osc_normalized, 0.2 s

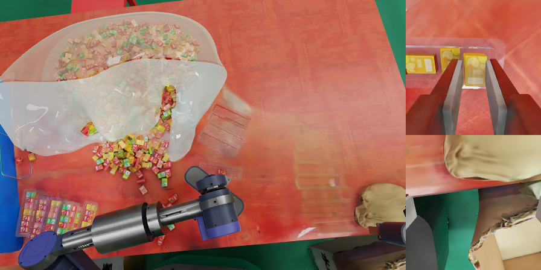R 415 -468 107, 2 0 -100, 2 -100 0, 90. L 478 -18 35, 0 0 -100, -57 -82 0, 16. Camera 416 -41 853, 29 8 -95, 6 -100 -7

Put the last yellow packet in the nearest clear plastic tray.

[0.000, 0.000, 0.000, 0.000, 0.000, 0.000, -0.99, 0.009, 0.001, -0.003, -0.004, -0.003, -0.002, 0.92]
